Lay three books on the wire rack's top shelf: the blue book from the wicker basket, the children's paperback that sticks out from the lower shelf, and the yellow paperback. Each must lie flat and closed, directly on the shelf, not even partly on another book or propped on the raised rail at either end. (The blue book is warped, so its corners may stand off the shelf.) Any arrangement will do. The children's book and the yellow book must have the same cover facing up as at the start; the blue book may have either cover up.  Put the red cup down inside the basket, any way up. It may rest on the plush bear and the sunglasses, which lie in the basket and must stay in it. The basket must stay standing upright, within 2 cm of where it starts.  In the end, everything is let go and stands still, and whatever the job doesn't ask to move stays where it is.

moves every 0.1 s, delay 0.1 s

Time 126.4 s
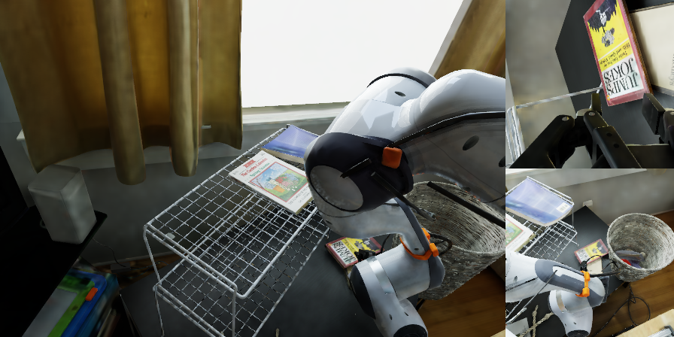C537 R591696399506549587496587452045e543553337

R499498499
R499498499
R499498500
R499498500
hold
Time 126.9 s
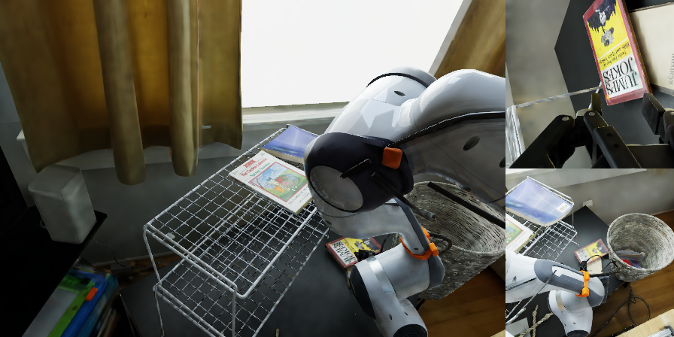C537 R591696399506549587496587451045e543553337

hold
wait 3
R502503502500499500500
R503506504500498500500
R506514509500495500500
R509522513500492500500
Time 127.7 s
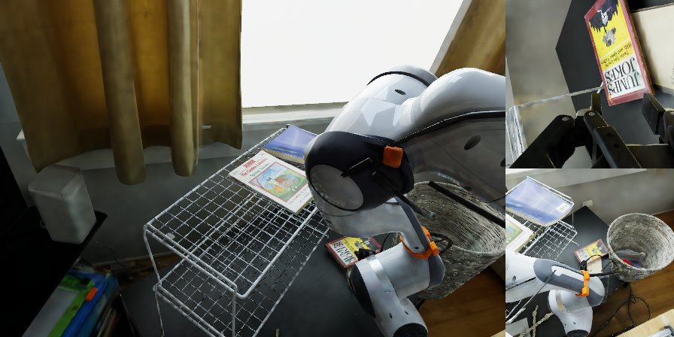C537 R591695400506549587496587451045e543553337

R510530516500491500500
R509536519500491500500
R505536518501492501500e508543504
R501533516501494501500e508539503
R497527514501495502500
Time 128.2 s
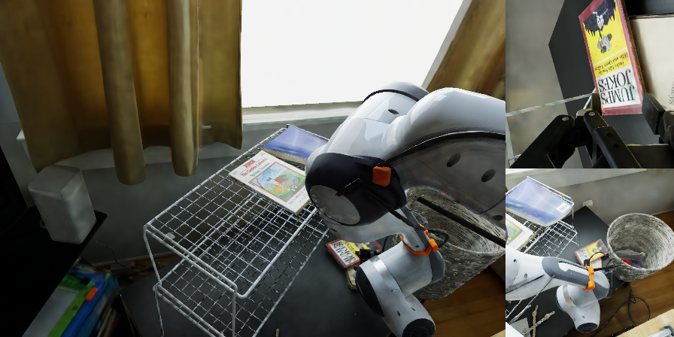C537 R595701404501550587501587450045e544560338

R493523513501496502500
R491518513501497501500
R490514514
R489512513
R489512513
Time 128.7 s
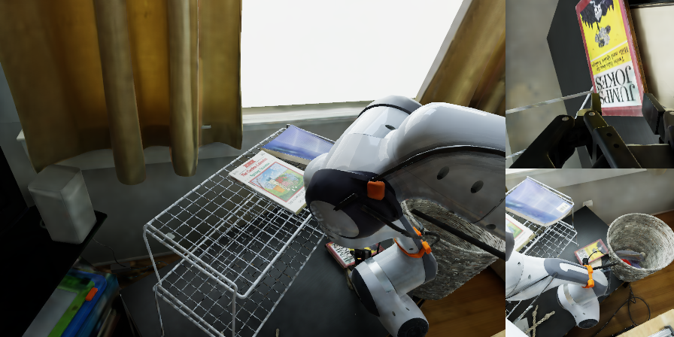C537 R592705408498549587501587451045e545564338

R488512512
R487511511
R488510510
R490509509
R493508506
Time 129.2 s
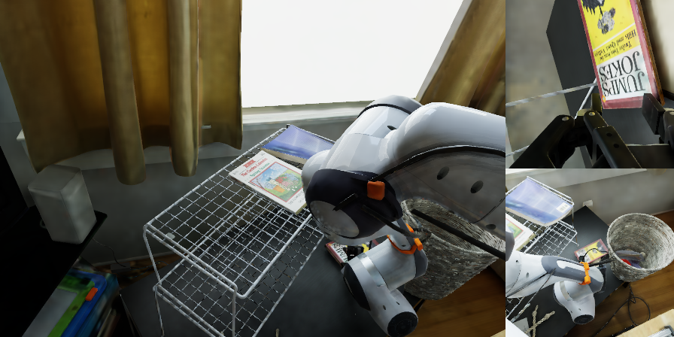C537 R587705411497549587499587451045e545564338

R496507504
R498506500
R499505497
R498504494500503498500
R496503492500505498500
R495502491500506498500e497496498
